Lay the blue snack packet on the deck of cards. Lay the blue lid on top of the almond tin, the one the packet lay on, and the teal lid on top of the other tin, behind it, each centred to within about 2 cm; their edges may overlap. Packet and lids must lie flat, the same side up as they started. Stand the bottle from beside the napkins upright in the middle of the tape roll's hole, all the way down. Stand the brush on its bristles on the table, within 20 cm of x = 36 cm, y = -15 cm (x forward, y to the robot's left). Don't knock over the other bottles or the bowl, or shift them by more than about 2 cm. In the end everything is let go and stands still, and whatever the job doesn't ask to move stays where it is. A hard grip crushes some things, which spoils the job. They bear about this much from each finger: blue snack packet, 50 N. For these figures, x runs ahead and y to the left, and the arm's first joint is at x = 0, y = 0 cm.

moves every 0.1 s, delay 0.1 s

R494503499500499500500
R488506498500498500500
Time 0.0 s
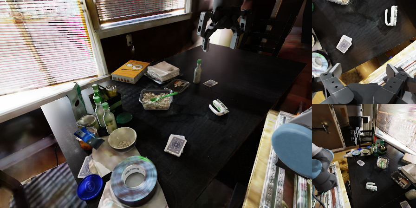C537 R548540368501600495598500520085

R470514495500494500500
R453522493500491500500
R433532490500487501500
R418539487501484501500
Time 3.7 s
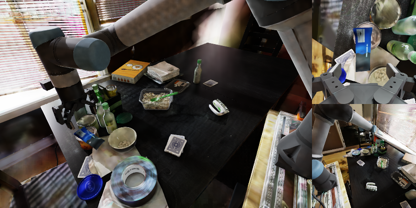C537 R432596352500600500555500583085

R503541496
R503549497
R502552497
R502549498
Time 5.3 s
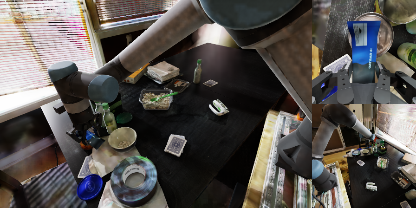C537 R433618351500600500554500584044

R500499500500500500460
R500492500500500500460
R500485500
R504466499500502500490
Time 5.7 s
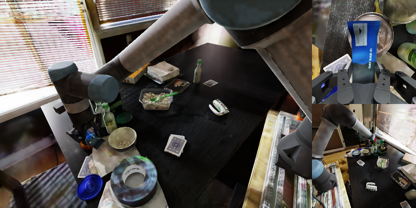C537 R433618351500600500554500584044

R506448499500504500490
R520442496500510500490
R532441493500517500490
R553457489500526501490
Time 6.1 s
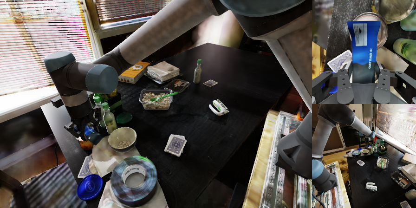C537 R437606350501600500560500580044

R570472486500534501490
R583489485500540501490
R590501486501543501490
R594509489501545501490
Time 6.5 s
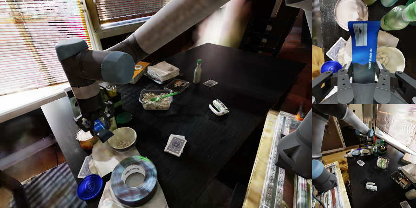C537 R453602346501600500578500563044

R596513493501546501490
R597515499501547501490
R597516504500547501490
R597517510500547501490
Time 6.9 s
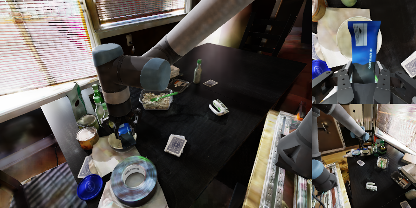C537 R476606344501600500596499529044

R596518515500547501490
R594522519501546501490
R592526521501545500490
R580535520501539500490
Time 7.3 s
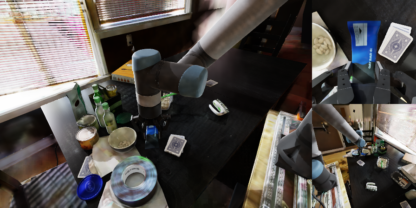C537 R502613348501600500599499487044

R568543518501533500490
R548545513501523501490
R531545509500515501490
R517537506500509501490
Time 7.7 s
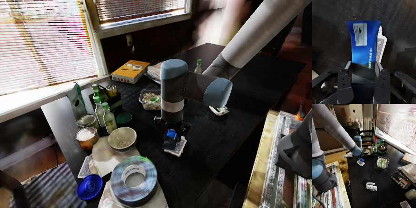C537 R514622350501600500594500467044

R509530504500505500490
R504520503
R502512502
R501506502500501500527
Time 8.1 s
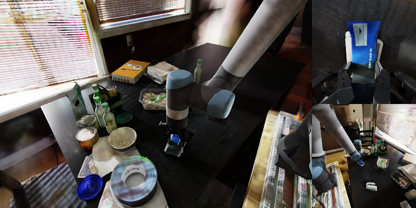C537 R516629351500600500593499463044

R500502502500501500527
R500500502500501501527
R500500502501501501527
R500500502501501501522
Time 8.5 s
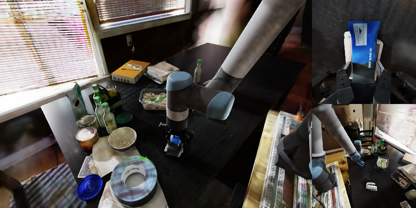C537 R517629351500600500593500463062

R500500502501500500508
hold
hold
hold
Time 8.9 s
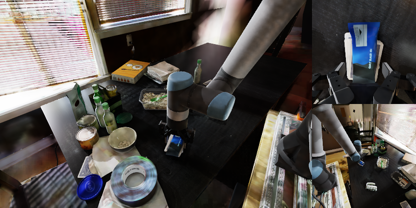C537 R517629351500600501593500463070

hold
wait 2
R499492499
R499485499
R502475503
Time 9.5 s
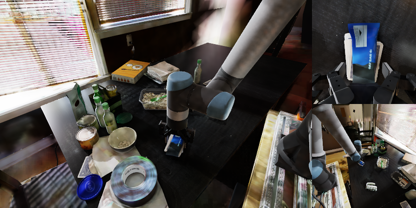C537 R517629351501600500593500463070

R505466506500498500500
R519465522501493497460
R533466536501488494460
R548472553502482491460
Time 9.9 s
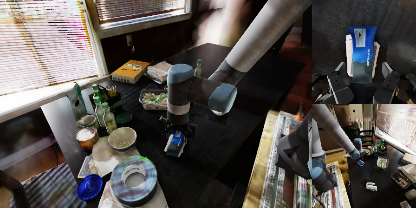C537 R519622354502600501594498466070

R560478565502477489490
R568482572501474488467
R574485576501473487481
R576487578500473486494
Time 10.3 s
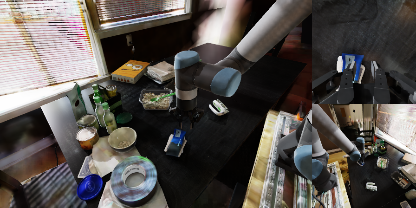C537 R533617370511599503598489485030

R577488579499473485494
R575489576498473485500
R573489574498474486500
R564490565498478487500
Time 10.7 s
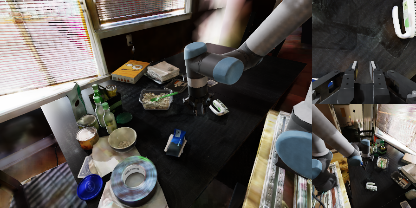C537 R552614388522597506597477507024

R556491557498481489500
R543493544498486491500
R532495533499489494500
R520497521499493496500
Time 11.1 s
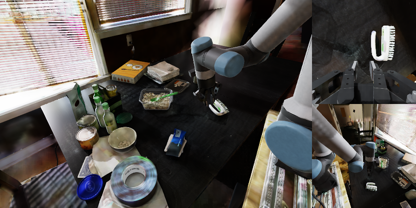C537 R564612401530595508592469523024

R512498513500496498500
R506499507
R503499504
R501499502
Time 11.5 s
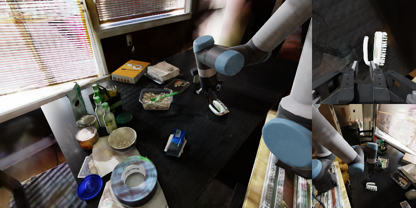C537 R567612404531595509591468526024

hold
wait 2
R503504505
R505508509
R508519514500501500500
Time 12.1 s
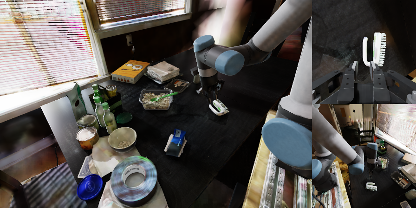C537 R568612405531595509591468526024

R510529516
R510535514
R509539510
R509538506
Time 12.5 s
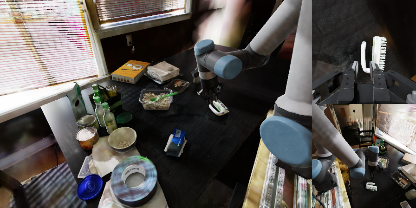C537 R570620409531595509591468525024

R509537503
R509532501
R508528500
R506520499
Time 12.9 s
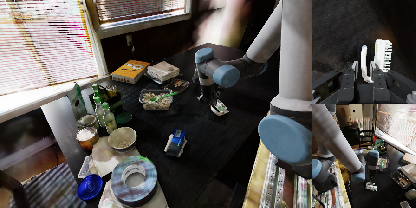C537 R572627410531595509591468525024

R504513499
R503507498499501500476
R501504498499501500476
R501502497499500500476
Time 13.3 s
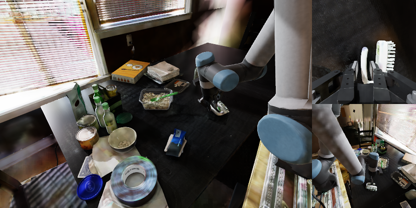C537 R573629410531595509591468525024

R500501497
R500501498499500500489
R500501498499500500489
R500501498499500500489
R500501498
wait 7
R500493499
R500486499
R499471498497499501490
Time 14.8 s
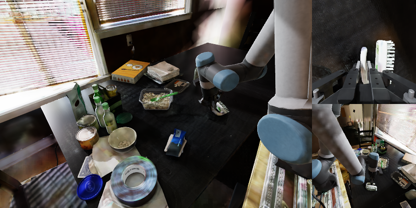C537 R573629409531595508591468525011

R499458499495498503490
R497453499486494509490
R495452499478490515490
R494460498469486522490
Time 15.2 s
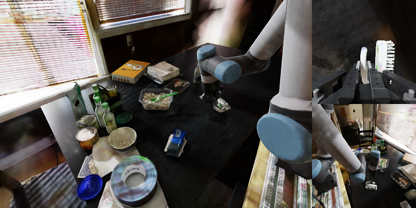C537 R573621408527596501592474530011

R492468498463483527490
R492476497461482532490
R491482497460481535490
R491485498460482538490
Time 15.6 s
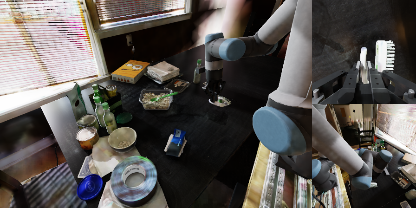C537 R571614407507596473589506546011

R491488498461482541490
R491489498462484543490
R491490498463485545490
R491490499464487546490
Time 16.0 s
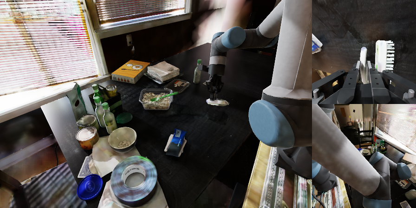C537 R569612406483580442572550548011

R492490499465488548490
R492492500467491548490
R493493500469493547490
R494500500473496542490
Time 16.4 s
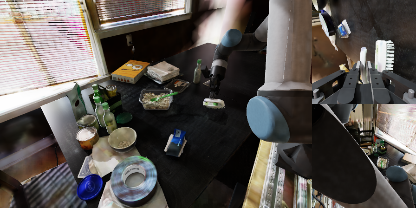C537 R567610405464548420540585534011

R495506501477497537490
R497515501484499527490
R498522502489500518490
R499524502494500510490
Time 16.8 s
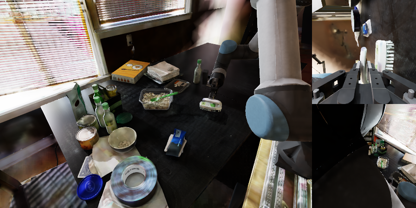C537 R565612405456521413513598518011

R500524501497500505490
R500518501
R500512501
R501508503500500501523
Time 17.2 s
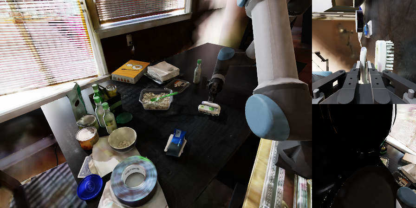C537 R565617405455517412509599515011

R501506504501500501523
R501504504501500500523
R501502504501500500523
R501501503501500500514
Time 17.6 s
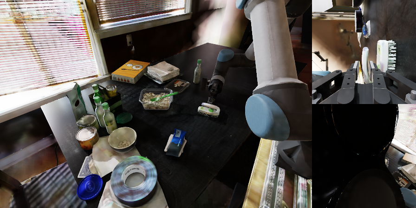C537 R565619405455517412508599515033

R501500502
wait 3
R503499507
R506499513
R510497521
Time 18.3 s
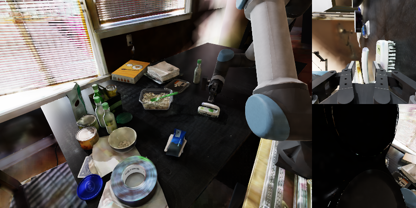C537 R566619406455518413508598516034

R514496527
R512487525
R510479522501500499500
R506470528507500496521
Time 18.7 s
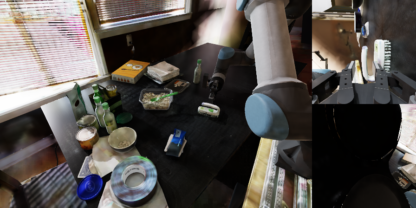C537 R569617412455518413508598516034

R504464535514500493521
R502461548522500489521
R501460558528500486521
R500460566532500484507
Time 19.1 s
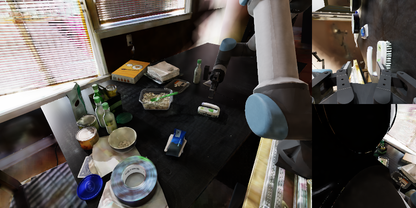C537 R570610421456531416514595528055

R500459570534500483500
R499459573535500482500
R499459574536500482500
R499459575536500482500
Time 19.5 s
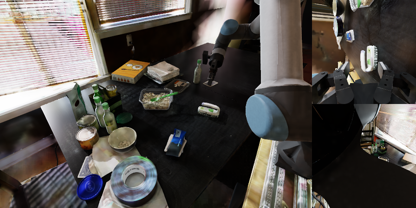C537 R571600441464562431529578555055

R499458575536500482500
R499458576536500482500
R499458576537500482500
R499457576537500482500
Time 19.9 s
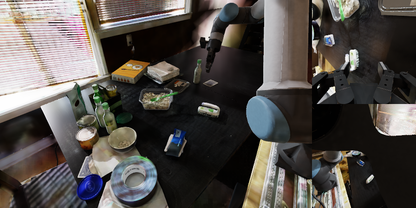C537 R571592456474582449538557573055

R499457576537500482500
R499459573536500482500
R499461570534500483500
R498471562530500485500
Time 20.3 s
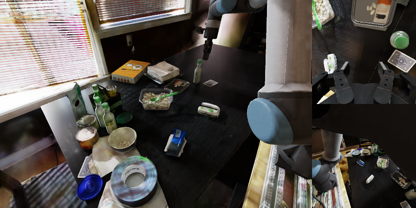C537 R572584474488596476544527586055

R498481554526500487500
R498492539519500491500
R498502527513500494500
R497505515508500496500
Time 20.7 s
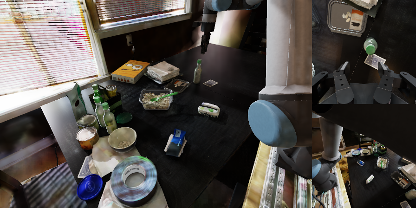C537 R572580487498600497546503589055

R497506507504500498500
R497505502
R497504500
R498503498
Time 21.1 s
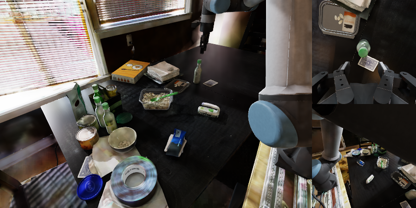C537 R572580489500600500546500589055

R498503498
R498503498
R498502498
R499502499
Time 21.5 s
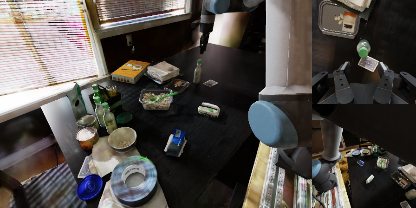C537 R572581489500600500546500589055

hold
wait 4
R497506502
R494512504
R492527505
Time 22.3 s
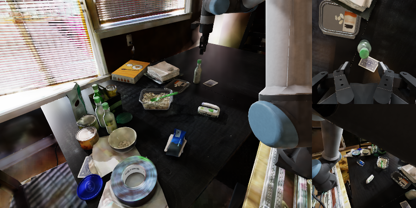C537 R571582489500600500546500589055

R491539506
R493544505
R495546503
R497540502
